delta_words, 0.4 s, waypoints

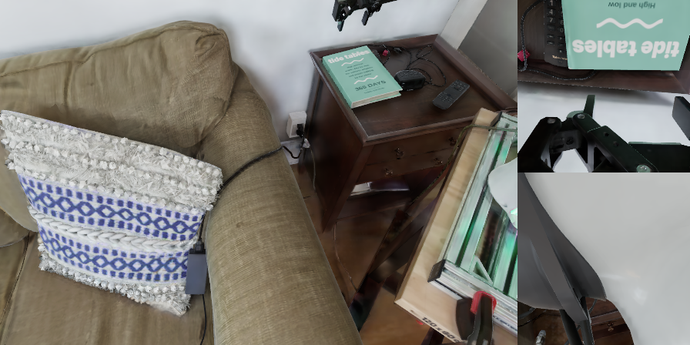R 286 454 871, 4 96 26, -97 10 -24, 74. Camera 593, 0 82 57, 100 0 0

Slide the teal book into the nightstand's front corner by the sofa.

R left 3 down 74 away 36 tipnear 5 cw 1 tipleft 1 close 19
